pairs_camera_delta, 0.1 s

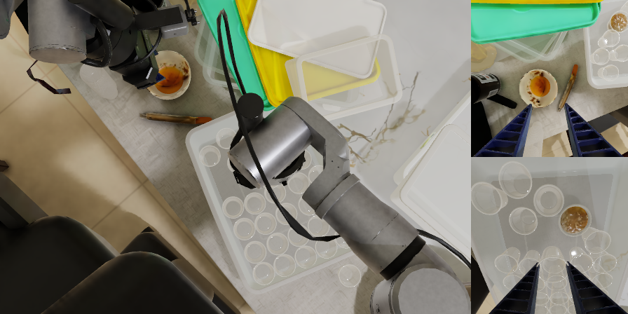R 65 36 880, 0 15 99, 93 -37 6, 40. L -140 -167 821, 32 5 94, 29 94 -15, 48. Camera 965, 0 -15 -99

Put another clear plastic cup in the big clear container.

R: position x=-20 y=-9 z=+4 rotation rx=-0.3 ry=+0.8 rz=+2.8 grip=-2 | L: position x=+0 y=+0 z=+0 rotation rx=-0.1 ry=+0.0 rz=+0.0 grip=-1
